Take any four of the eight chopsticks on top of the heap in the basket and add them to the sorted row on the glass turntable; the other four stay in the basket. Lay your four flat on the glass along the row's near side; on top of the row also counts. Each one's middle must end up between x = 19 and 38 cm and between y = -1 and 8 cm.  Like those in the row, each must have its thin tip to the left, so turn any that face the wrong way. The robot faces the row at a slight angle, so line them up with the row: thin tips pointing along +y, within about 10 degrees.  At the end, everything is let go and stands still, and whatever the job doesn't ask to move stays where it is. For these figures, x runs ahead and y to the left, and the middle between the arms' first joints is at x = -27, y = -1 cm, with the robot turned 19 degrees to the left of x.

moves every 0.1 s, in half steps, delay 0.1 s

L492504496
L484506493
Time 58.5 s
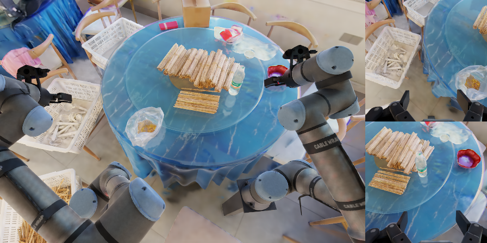C560 R597665388494588547600502508088 L372665368495588547599499512087

L463516482
L444526471
L413542453496498498500
L389554439492496498500
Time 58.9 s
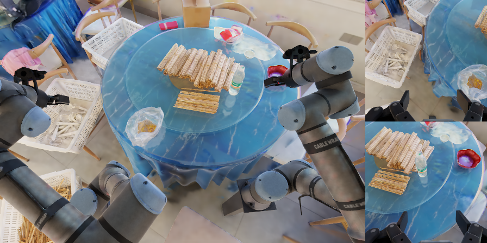C560 R597665388494588547600502508088 L368667366495588547599499512087

L365572420486494497487
L345584406482492497487
L336596392476490495475
L333604382470490494475
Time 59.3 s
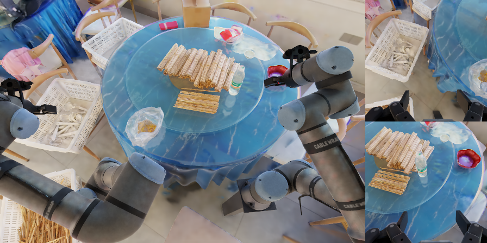C560 R597665388494588547600502508088 L353674358495590542599499515082

L335612372466488492475
L342616366464486492477
L350622359462486492475
L361626353462486492478
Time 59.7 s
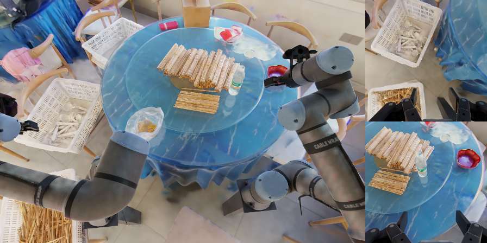C560 R597665388494588547600502508088 L333687343495595530598499520058

L375634346464486492475
L387638341464486492477
L404644336466486492475
L416648333470488492477
